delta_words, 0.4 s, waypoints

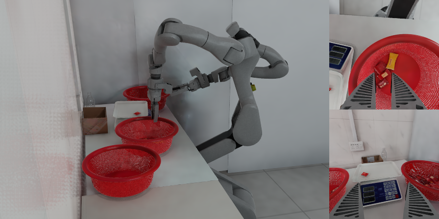R 53 646 2102, -92 38 10, 11 1 99, 119. L -59 718 1826, -5 100 2, 28 4 -96, 43. Camera 868, 0 34 94, 100 0 0

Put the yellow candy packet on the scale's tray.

L right 23 down 98 near 30 tipnear 2 cw 14 tipright 2 open 1
